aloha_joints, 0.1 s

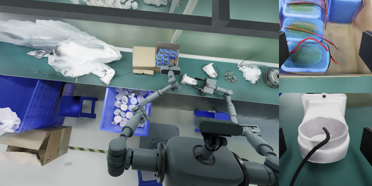R joints -25 66 76 -50 110 75 -110, 578 -224 445, 27 93 -24, 96 -28 -1, 88. L joints -161 -103 139 -84 21 78 -54, 684 72 572, 71 -7 -70, 0 -99 10, 80. Camera 220 294 1560, 17 2 -99, 11 -99 0
[-2.809, -1.795, 2.424, -1.469, 0.365, 1.355, -0.935, 0.91, -0.438, 1.158, 1.320, -0.876, 1.923, 1.305, -1.911, 1.00]

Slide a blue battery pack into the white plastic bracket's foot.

[-2.817, -1.801, 2.444, -1.439, 0.384, 1.368, -0.935, 0.90, -0.437, 1.161, 1.319, -0.876, 1.920, 1.300, -1.911, 1.00]
